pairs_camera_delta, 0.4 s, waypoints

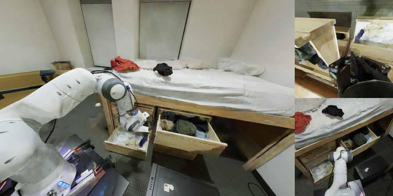R -9 314 913, 28 59 76, -95 9 29, 0. Camera 201, 6 -88 -48

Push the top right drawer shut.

position x=+21 y=+36 z=-134 rotation rx=-9.9 ry=+1.7 rz=+12.3
